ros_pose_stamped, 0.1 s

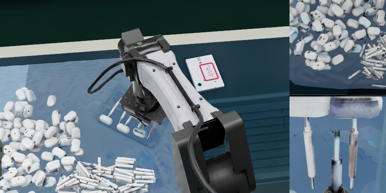R 433 -53 49, -2 0 -100, -57 -82 1, 5. L 274 229 312, 45 0 -90, 0 -100 1, 94. Camera 55 -13 805, 51 -5 -86, -9 -100 0
right_pose: {position: {x: 0.4334, y: -0.0529, z: 0.0487}, orientation: {x: 0.955, y: -0.298, z: -0.011, w: 0.004}}
right_gripper: {position: 0.0049}
left_pose: {position: {x: 0.2741, y: 0.2286, z: 0.3119}, orientation: {x: 0.973, y: 0.002, z: 0.229, w: 0.002}}
left_gripper: {position: 0.0940}

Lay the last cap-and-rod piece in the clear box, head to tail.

right_pose: {position: {x: 0.4345, y: -0.0511, z: 0.0365}, orientation: {x: 0.955, y: -0.298, z: -0.003, w: 0.001}}
right_gripper: {position: 0.0020}
left_pose: {position: {x: 0.2741, y: 0.2286, z: 0.3120}, orientation: {x: 0.973, y: 0.001, z: 0.229, w: 0.002}}
